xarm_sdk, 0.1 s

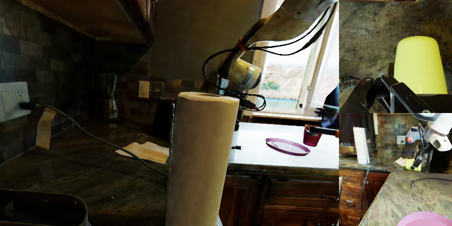R 526 -51 73, -7 54 -84, 65 66 37, 69. Camera 97 552 309, 77 -59 -22, -59 -80 8
arm.set_servo_cartesian([525.6, -50.8, 73.4, 156.5, -23.4, 145.1])
arm.set_gripper_position(664)

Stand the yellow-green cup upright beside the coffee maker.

arm.set_servo_cartesian([519.5, -55.2, 95.0, 157.4, -23.0, 145.0])
arm.set_gripper_position(277)
